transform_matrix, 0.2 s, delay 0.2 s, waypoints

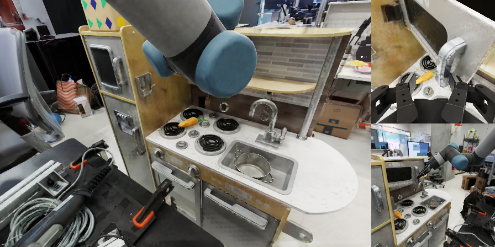R 688 9 385, 55 53 -64, 69 -72 0, 54. Camera 195 -331 571, 63 55 -54, 63 -78 -5
matrix: 0.466 0.690 0.554 0.688 0.444 -0.724 0.528 0.009 0.766 0.000 -0.643 0.385; gripper: 0.054

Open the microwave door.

matrix: 0.492 0.645 0.585 0.675 0.414 -0.764 0.495 0.017 0.766 -0.001 -0.643 0.385
